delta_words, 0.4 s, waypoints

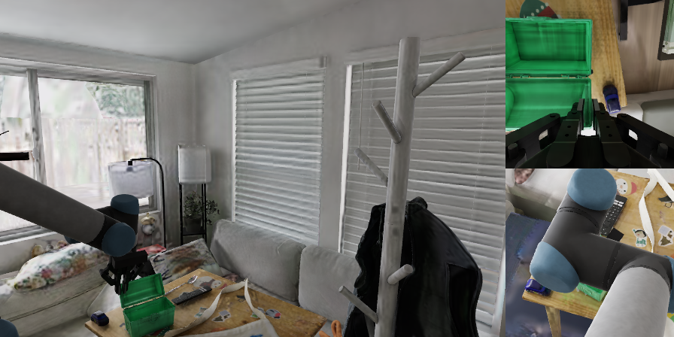R -399 507 943, -15 98 17, -79 -1 -61, 9. Camera 632, 0 14 99, 100 -1 0

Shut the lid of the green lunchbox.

R right 21 up 3 near 26 tipaway 26 tipleft 19 close 9
